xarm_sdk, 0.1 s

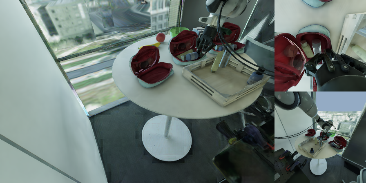R 683 -98 49, -5 36 -93, -99 9 9, 26. Camera 146 562 500, 67 -26 -70, -43 -90 -8
arm.set_servo_cartesian([682.9, -98.2, 48.7, 174.6, 20.4, -96.8])
arm.set_gripper_position(247)

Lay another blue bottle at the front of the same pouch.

arm.set_servo_cartesian([696.4, -99.6, 33.2, 174.4, 19.9, -96.8])
arm.set_gripper_position(0)
